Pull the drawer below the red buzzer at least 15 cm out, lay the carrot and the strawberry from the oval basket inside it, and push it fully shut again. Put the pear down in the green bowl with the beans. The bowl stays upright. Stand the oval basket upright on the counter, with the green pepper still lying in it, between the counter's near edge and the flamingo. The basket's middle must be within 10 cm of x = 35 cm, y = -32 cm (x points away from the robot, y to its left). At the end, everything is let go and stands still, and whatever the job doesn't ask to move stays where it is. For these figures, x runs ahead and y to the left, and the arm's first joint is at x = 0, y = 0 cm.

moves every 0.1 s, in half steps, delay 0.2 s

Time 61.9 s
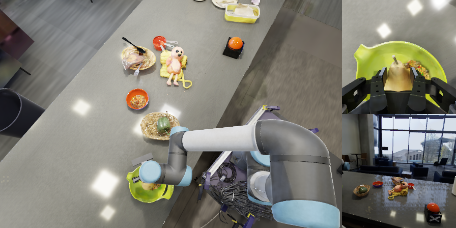C572 R468739243482598493590520538041

R502524501500500500518
R500512500500500500518
R500502500500500500518
R500502500500500500511
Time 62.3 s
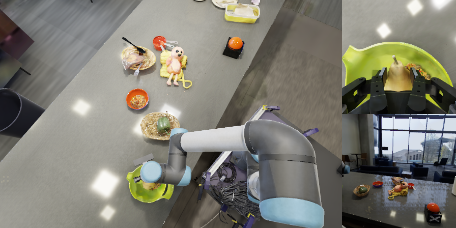C572 R468745243482598493590520538044

hold
hold
hold
hold
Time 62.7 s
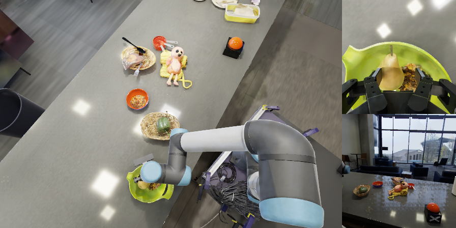C572 R468745243482598493590520538058

hold
R502480501
R500460500
R508418508
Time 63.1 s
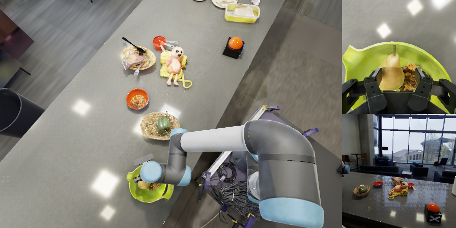C572 R468745243482598493590520538058

R514390516
R535396537502524509500
R550422551504546516500
R573464572504568522474
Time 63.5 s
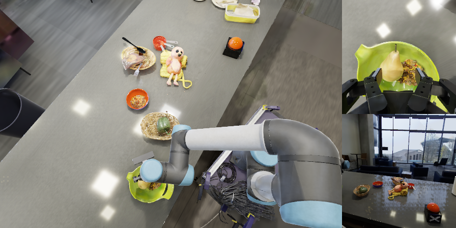C572 R471731245482598493591520537058

R583484583506572524474
R595502593505576526476
R597506593505576526492
R598508596505576526500
